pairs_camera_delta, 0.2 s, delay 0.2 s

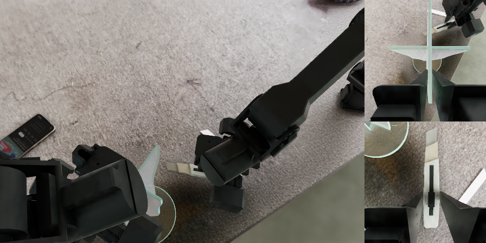R 77 112 670, -30 43 85, 17 -85 50, 24. L -103 131 478, 21 17 96, 85 45 -27, 3. Camera 664, 0 -52 -85

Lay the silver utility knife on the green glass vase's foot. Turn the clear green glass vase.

R: position x=+4 y=+19 z=-11 rotation rx=-0.1 ry=-3.2 rz=-5.4 grip=-24 | L: position x=+1 y=+0 z=+0 rotation rx=+0.1 ry=-1.1 rz=-2.1 grip=-3
